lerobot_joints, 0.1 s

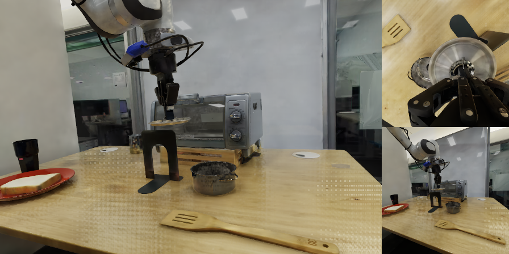R joints -13 16 2 -107 -3 125 27, 614 -121 199, 1 -4 -100, 60 80 -3, 3. Camera 87 -471 245, 87 47 -13, 47 -88 -7
{"j1.pos": -12.7, "j2.pos": 15.8, "j3.pos": 2.3, "j4.pos": -107.5, "j5.pos": -2.5, "j6.pos": 125.2, "j7.pos": 27.2, "grip.pos": 3}

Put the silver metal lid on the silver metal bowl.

{"j1.pos": -15.9, "j2.pos": 20.0, "j3.pos": 2.4, "j4.pos": -101.8, "j5.pos": -0.4, "j6.pos": 122.7, "j7.pos": 16.8, "grip.pos": 0}
